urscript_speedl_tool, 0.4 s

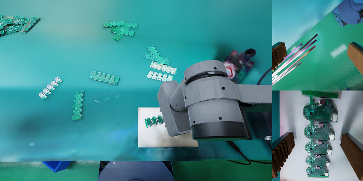R 105 462 100, 0 100 0, 22 0 -98, 51. L -489 312 0, 4 96 -29, 77 -21 -60, 68. Base. Head 0 66. Camera 482, 0 91 41, 100 0 0

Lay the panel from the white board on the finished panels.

speedl(in_tool([0.000, 0.000, 0.007, 0.00, 0.00, 0.00]), a=5) # right
rq_move(71) # right
speedl(in_tool([0.000, 0.000, 0.000, 0.00, 0.00, 0.00]), a=5) # left
rq_move(0) # left
set_base([0.000, 0.000, 0.000])
set_head([0.00, 0.00])
